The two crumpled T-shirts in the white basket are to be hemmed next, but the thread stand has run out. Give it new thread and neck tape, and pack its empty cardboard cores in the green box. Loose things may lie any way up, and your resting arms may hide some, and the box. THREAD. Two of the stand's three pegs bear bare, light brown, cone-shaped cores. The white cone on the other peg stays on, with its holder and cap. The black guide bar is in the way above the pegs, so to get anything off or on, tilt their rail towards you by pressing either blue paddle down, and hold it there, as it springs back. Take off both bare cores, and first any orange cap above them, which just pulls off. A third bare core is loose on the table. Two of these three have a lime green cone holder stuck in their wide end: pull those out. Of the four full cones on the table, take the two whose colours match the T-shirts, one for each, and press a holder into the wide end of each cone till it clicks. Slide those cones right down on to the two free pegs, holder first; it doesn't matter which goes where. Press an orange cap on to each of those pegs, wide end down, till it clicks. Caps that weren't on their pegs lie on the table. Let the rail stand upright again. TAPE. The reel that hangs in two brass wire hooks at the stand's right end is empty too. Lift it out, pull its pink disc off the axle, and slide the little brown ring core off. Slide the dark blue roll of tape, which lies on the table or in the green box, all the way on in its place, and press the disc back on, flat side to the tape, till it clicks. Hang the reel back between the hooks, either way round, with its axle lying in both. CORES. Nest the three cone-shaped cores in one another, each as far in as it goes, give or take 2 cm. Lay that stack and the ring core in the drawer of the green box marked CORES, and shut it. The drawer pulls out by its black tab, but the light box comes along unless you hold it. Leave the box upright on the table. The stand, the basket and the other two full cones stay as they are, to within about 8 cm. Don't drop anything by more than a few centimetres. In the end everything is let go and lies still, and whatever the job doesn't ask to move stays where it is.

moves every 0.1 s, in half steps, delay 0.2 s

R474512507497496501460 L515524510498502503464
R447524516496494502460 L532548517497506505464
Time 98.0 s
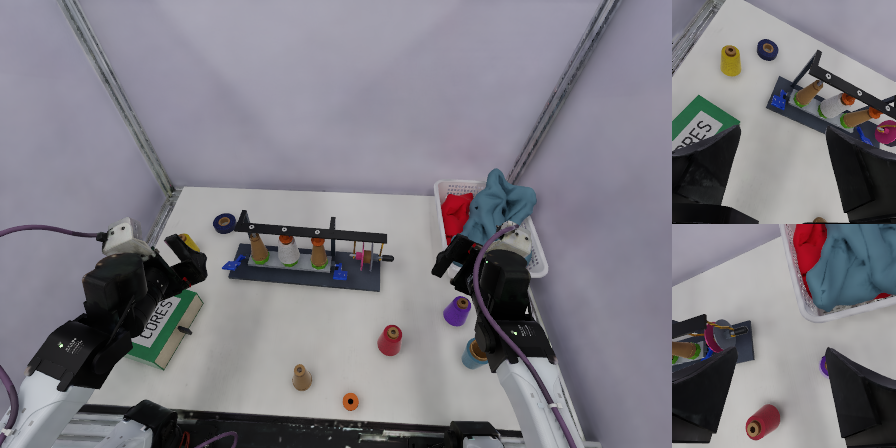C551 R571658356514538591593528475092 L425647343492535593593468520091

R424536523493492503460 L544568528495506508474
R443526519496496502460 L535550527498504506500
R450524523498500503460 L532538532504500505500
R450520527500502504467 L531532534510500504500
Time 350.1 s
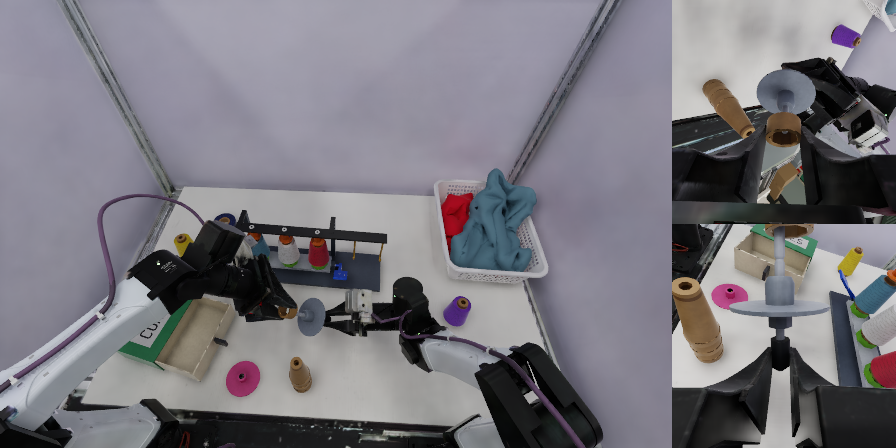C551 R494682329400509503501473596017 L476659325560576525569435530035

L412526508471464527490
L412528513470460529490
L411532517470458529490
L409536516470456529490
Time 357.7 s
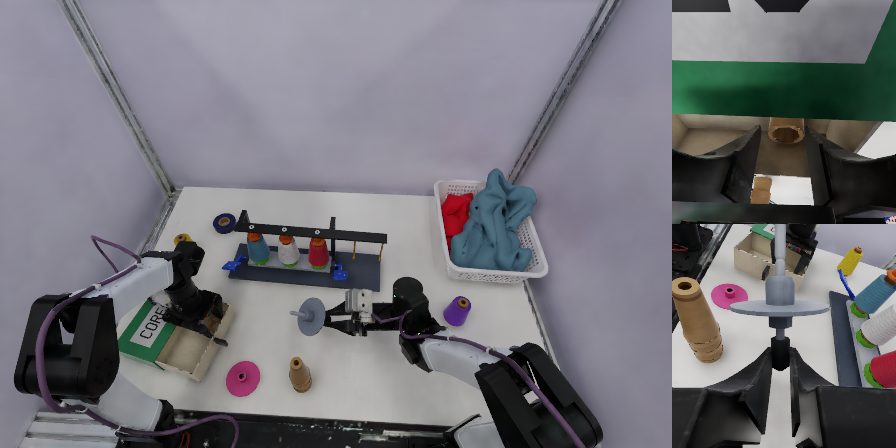C551 R494682329400509503501473596018 L427704337498600498531502595047

L486364555507534507500
L480382570507546511500
L474402578504550512500
L470432573503550514540
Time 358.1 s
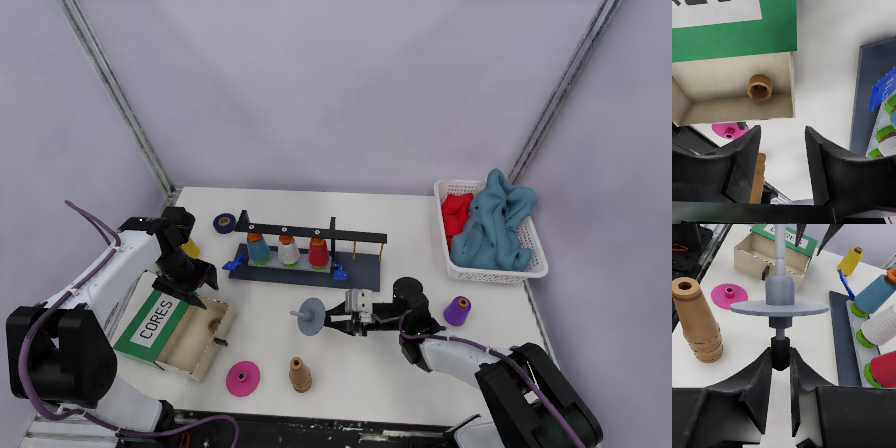C551 R494682329400509503501473596018 L426681351496599510545492589047

L468450570506546513540
L467462560507540511533
L466470566510538511506
L465476575514538511500
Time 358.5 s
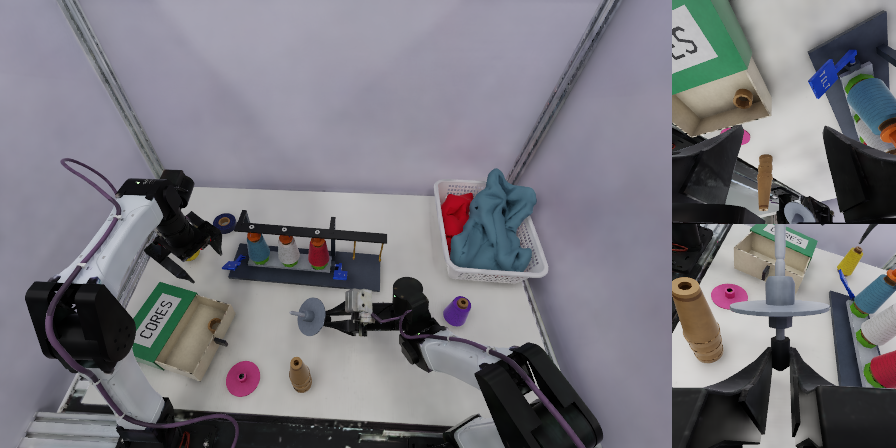C551 R494682329400509503501473596018 L423674364494599515563492578089

L466482576515536510500
L465484582518536509500
L466482592521536508500
L468480593522536509500
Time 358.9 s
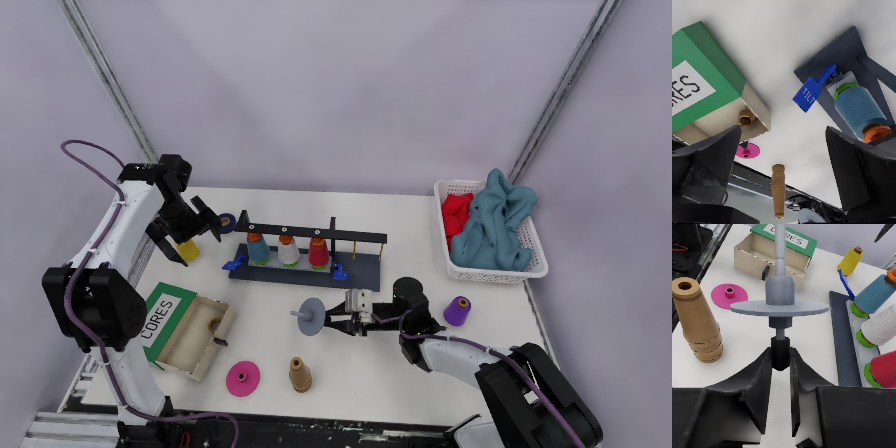C551 R494682329400509503501473596018 L419674372493598519573492567091

L473488596525536509500
L476494598524536510500
L477496601525534509500
L483508605524530510500
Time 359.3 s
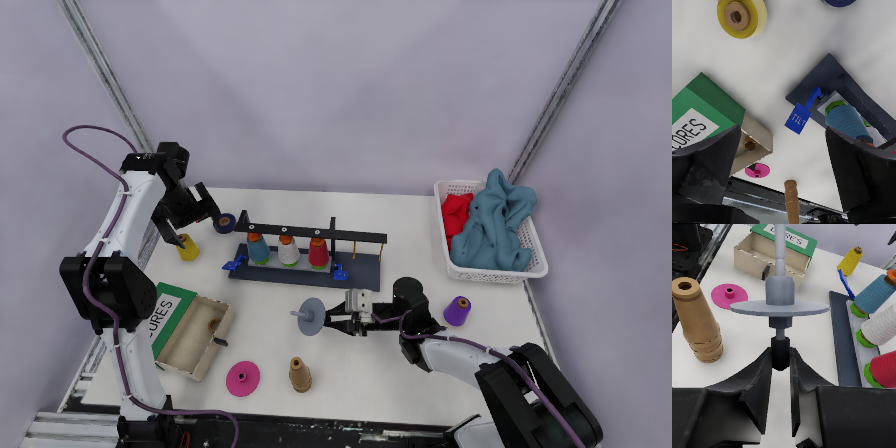C551 R494682329400509503501473596018 L415674385493596527584491554091

L489520600524528510500
L496530597523526512500
L497514576522520509500
L501518577524514510500
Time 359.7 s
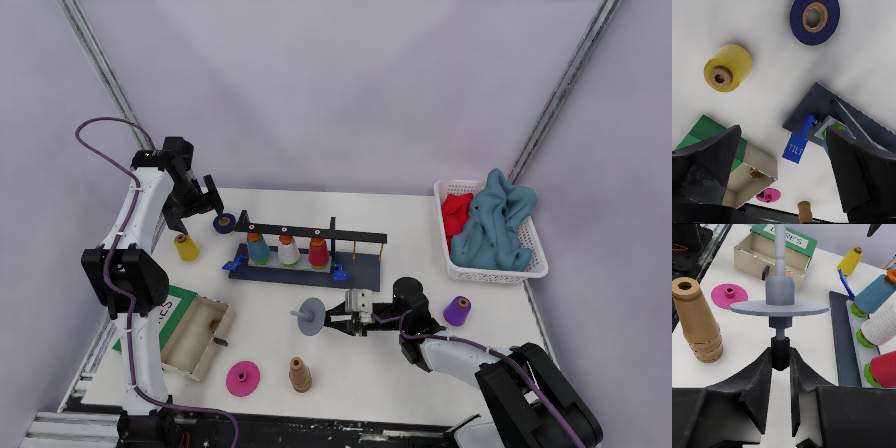C551 R494682329400509503501473596018 L413681397493594533590492542091

L503522578525510513500
L508534581524508515500
L511540569519508512500
L512544560514508511500
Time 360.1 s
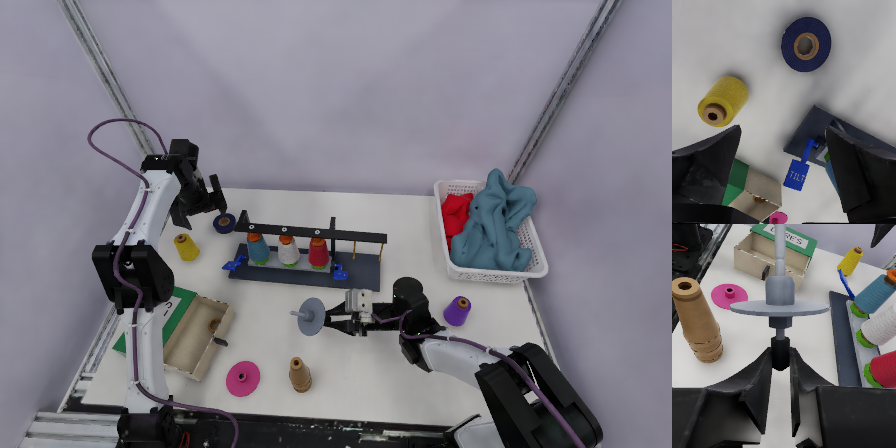C551 R494682329400509503501473596018 L412685405490591540593494537091

L509532553515506510500
L506522551515504510500
L506518546516504508500
L508518540512504507500
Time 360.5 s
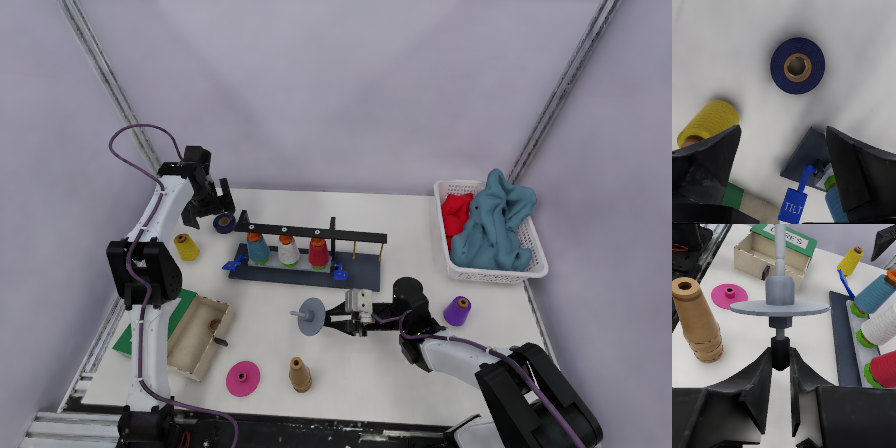C551 R494682329400509503501473596018 L413693411487590542594497535091

L507512538513502506500
L506508535513502506500
L506504535513502506500
L506500535514502504500
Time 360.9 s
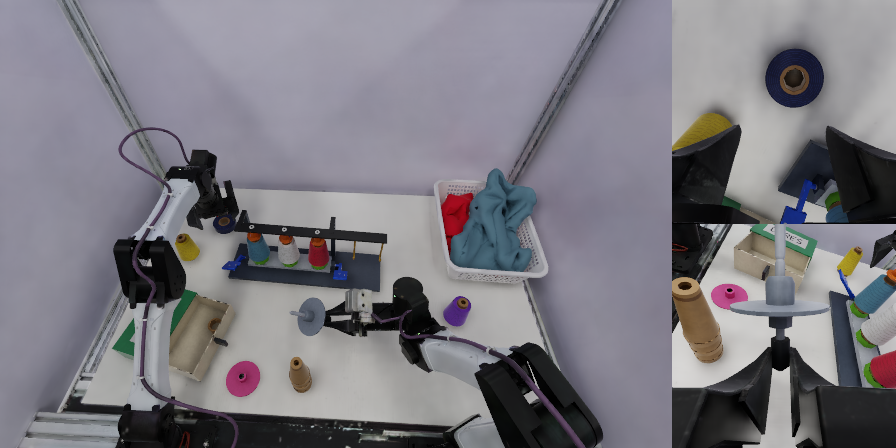C551 R494682329400509503501473596018 L414698413485589543594499534091

L508506533511504505500
L506504528510504504500
L506500525510502504500
L507490523511502502500
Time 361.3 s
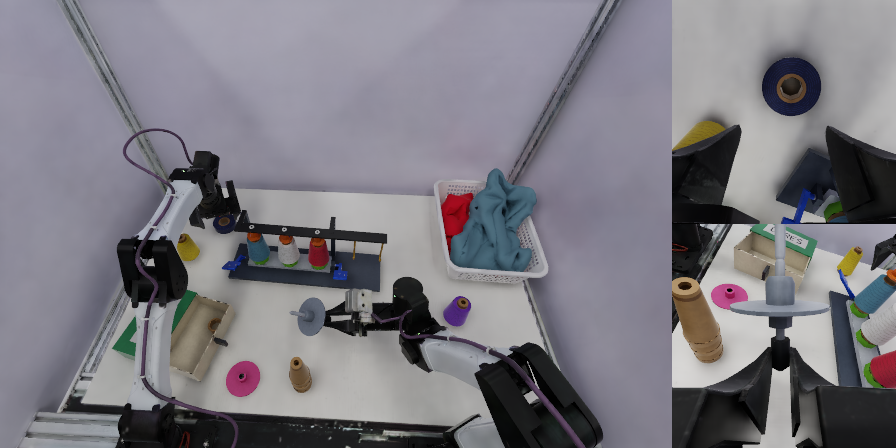C551 R494682329400509503501473596018 L414700415484588544594500534091

L506484525511502502500
L507484523512502500500
L507484523512502500500
L506484520511502502500
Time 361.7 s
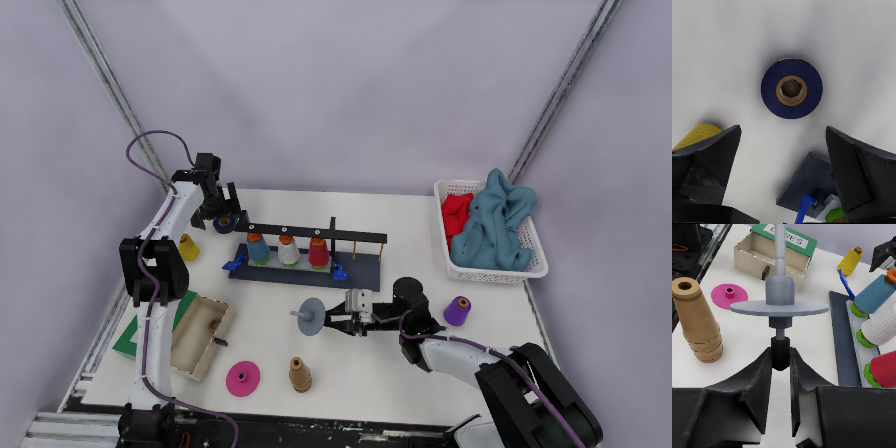C551 R494682329400509503501473596018 L414701415484588544594500534091

L505486515509502501500
L502488508
L500490504
L497492501
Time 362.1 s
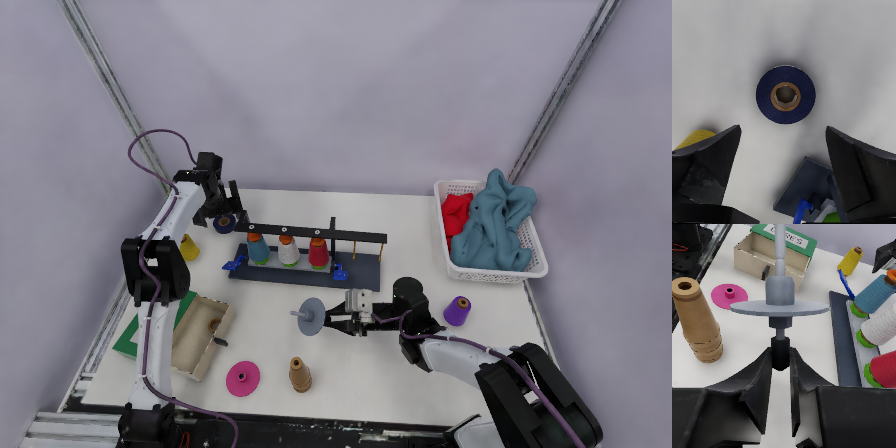C551 R494682329400509503501473596018 L415700418484586548595500533091

L498494496
L496494495
L496494495
L498494496
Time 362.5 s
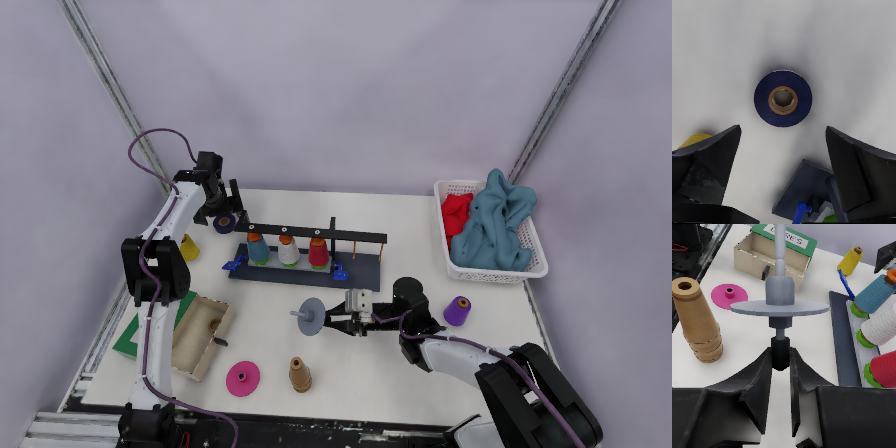C551 R494682329400509503501473596018 L415700418484586549595499532091

L498494496
L499492497
L499494497
L499492497
L500494496
L500494496
L501494498
L502492501
L501494503
L501496503
L499496502
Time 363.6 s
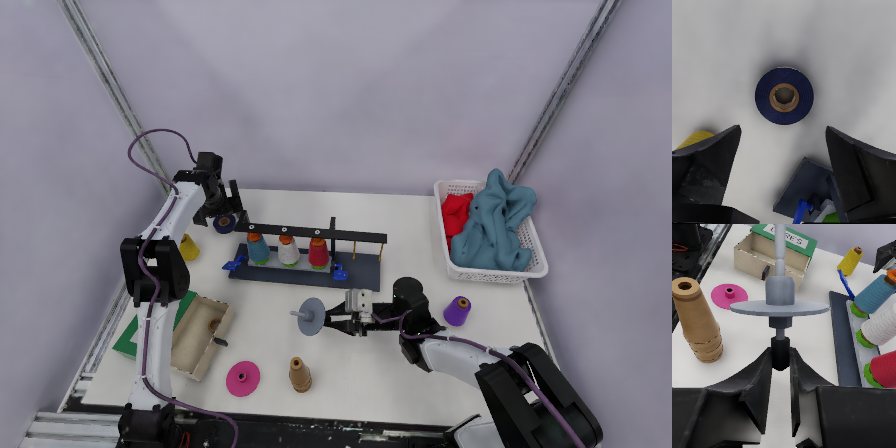C551 R494682329400509503501473596018 L415700417484586548595500532091

L501494503
L501496503
L496514514
L489528521
L487542528
L490556520
L488578519493500500500
L488586516491498499500
